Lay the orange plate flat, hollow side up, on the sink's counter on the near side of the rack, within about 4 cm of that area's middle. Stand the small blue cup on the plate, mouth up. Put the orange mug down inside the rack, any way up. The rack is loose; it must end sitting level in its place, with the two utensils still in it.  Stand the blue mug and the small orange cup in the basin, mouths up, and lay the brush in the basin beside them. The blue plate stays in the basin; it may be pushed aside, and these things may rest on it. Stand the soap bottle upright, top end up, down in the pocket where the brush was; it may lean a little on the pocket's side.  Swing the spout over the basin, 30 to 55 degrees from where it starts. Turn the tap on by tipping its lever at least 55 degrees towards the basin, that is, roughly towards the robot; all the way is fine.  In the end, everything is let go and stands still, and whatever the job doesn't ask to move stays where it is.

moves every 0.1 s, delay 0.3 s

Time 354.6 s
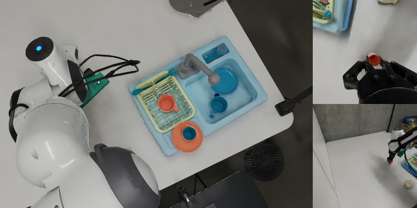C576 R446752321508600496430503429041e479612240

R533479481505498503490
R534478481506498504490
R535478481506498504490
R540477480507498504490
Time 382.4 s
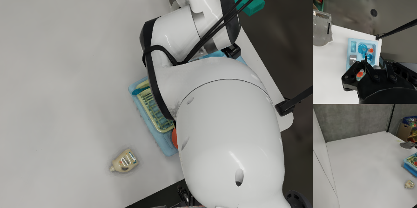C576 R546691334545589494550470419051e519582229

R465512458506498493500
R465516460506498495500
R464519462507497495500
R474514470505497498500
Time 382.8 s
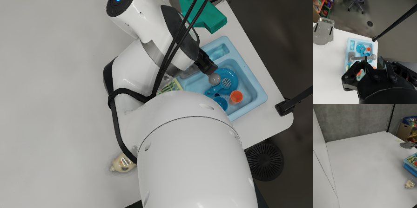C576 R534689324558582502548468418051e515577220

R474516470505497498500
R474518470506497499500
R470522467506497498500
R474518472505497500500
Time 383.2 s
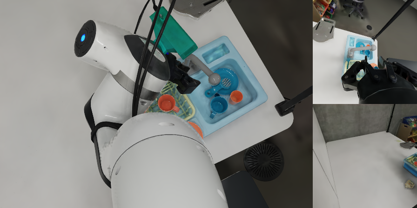C576 R525694316563577507547469417051e512576217

R473520472505497500500
R473522472506497500500
R470526469506497499500
R476523473504497500500
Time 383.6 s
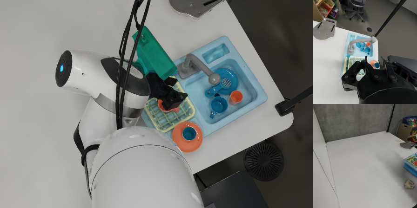C576 R517699310566574512547472416051e510576216

R475526473504497500500
R475529474505497500500
R472533471505497499500
R478529475503498500500
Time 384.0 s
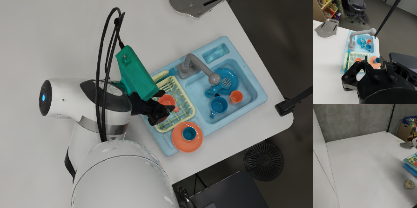C576 R509704303568571518547475416051e507576215

R477530474503498500500
R477530474504498499500
R474533471505498499500
R480528475504498499500
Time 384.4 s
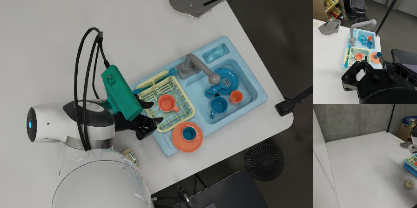C576 R502711297570568523549479415051e502578217

R480528474504498498500
R480529473504498498500
R477531470505498497500
R483526474504498498500
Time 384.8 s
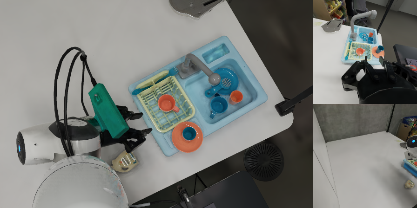C576 R494719292570566528550483415051e497581219

R482527474504498498500
R481529475505498498500
R477532473505498497500
R481526478504499497500
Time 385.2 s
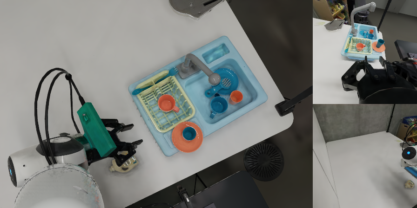C576 R487726285571562533552487415051e490584221

R480528477504498497500
R479530477505498498500
R477534474506498497500
R483528478505499498500
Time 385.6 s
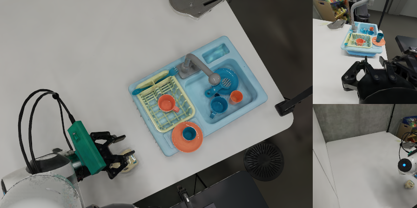C576 R481733278572558538553491416051e483589222

R483528479505499497500
R485527481504499498500
R486525483504499498500
R488523483503499498500
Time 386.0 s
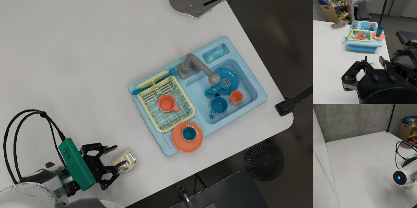C576 R475740272572554544554495416051e475596222

R490520485503499498500
R493516488
R496514490
R499513491
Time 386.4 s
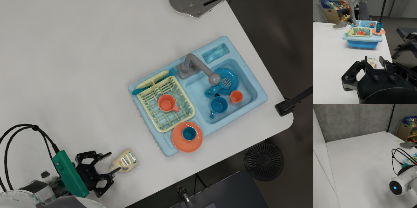C576 R470746268572551547556499417051e469601222

R501513491500500499500
R501513490
R501513489500500499500
R500512489500500499500
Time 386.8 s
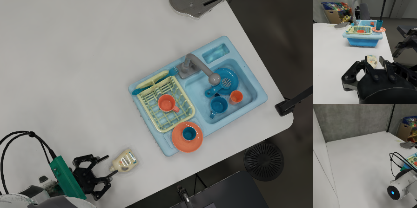C576 R469748266572550548556500417051e466605222

R501509491
R502507492
R502505493
R503504494
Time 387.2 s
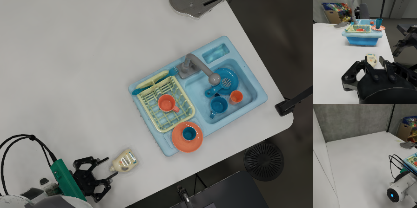C576 R468751265572549549556501417051e465607222

R503504494
R503504494
R503503494
R502502495
R502501497
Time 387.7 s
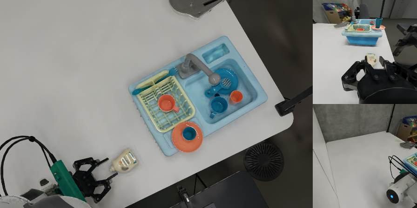C576 R468752264572549549556500417051e464608222

R502500498
R502499499
R502499499
R502499499
